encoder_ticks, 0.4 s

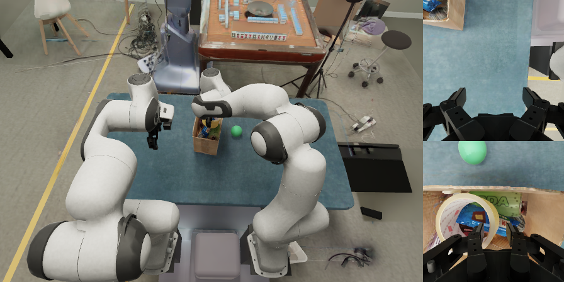R joints 13 20 15 -112 -7 131 82, 540 34 165, -1 0 -100, -100 8 1, 36. L joints 0 -40 0 -153 0 112 45, 330 250 313, -2 0 -100, -100 1 2, 85. Camera -199 33 1148, 53 -1 -85, 2 -100 3
2198,2280,2224,772,1969,3539,2983,36,2046,1591,2047,310,2049,3321,2564,85

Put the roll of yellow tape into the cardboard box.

2195,2244,2226,787,1983,3489,2971,35,2046,1591,2047,310,2049,3321,2564,85
